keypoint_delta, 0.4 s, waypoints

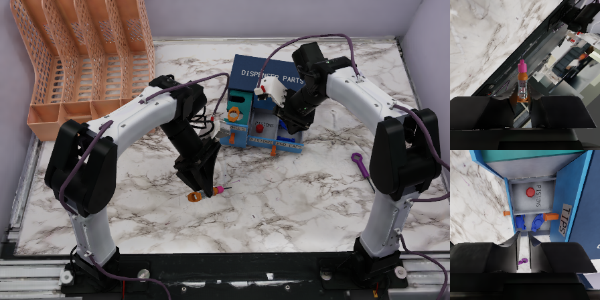R 181 825 544, -40 91 10, 24 -1 97, 18. L -37 769 340, 53 69 -49, 71 -68 -18, 21. Camera 917, 1 87 50, 100 -1 0

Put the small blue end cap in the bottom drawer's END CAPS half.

R498498493499501489505499517 L500500500486514504515486496
